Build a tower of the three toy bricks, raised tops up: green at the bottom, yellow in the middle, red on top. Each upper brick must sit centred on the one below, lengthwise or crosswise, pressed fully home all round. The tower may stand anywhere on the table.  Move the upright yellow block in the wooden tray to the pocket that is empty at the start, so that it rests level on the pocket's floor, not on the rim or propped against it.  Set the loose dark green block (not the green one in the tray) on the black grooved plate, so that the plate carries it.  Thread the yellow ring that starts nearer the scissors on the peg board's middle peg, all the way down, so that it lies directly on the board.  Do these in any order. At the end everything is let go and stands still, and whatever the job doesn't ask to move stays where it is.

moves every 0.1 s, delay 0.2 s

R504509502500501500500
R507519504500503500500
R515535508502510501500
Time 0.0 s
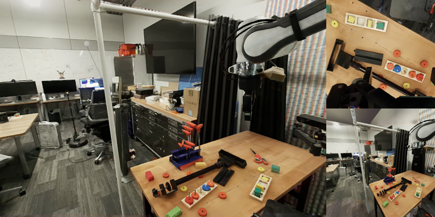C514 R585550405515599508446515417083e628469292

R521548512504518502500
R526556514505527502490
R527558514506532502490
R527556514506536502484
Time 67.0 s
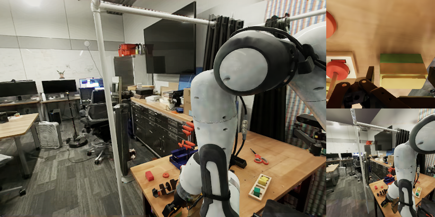C514 R507646390475592532421500438077e543494338

R500496499
R500496498
R502489496
R505482493
R508475490
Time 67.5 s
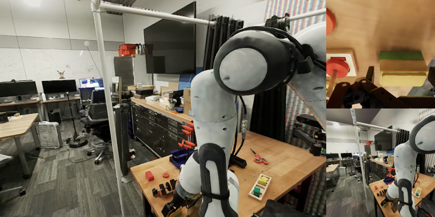C514 R507645391475591532421500438077e544493338

R512471487
R511466491500496497500
R510463497501493495500
R500466516500484491500
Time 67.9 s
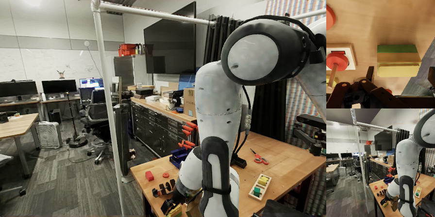C514 R507639389475592531421499439077e549488337

R491470532500476487500
R483477550499471486500
R477483564499469486500
R471490568499467487500
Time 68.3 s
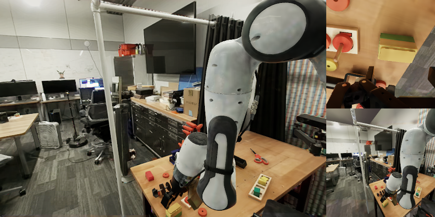C514 R505630396481595524437507422077e561481342

R466497568498465487500
R461503564496465488505
R457511558495465489505
R453519555493465491505
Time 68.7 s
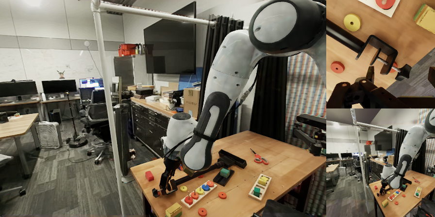C514 R501623415489597519464514408077e570481354

R451523554492465492500
R450526555490465493500
R450527556490466494500
R451531553489468496500
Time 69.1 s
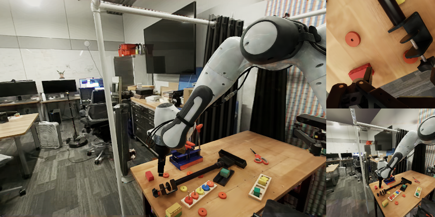C514 R493623432497599512501512401082e571490367

R453535549489470497500
R459544536490476499500
R464552526492482501500
R471553512494489502500
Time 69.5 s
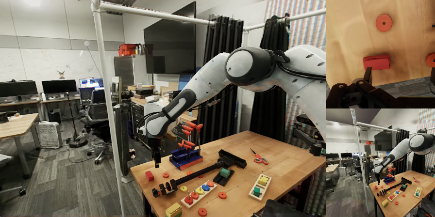C514 R484625448502600505532504405082e567506377

R476550502496493502500
R481538496497496502500
R484527494497497502500
R487518494498497502500
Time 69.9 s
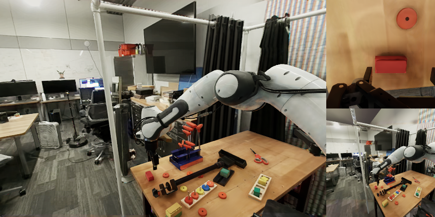C514 R480635453502600501539501408082e563519381

R488515494498497501500
R489516492498498501500
R489517491498498501500
R489517492498498501500
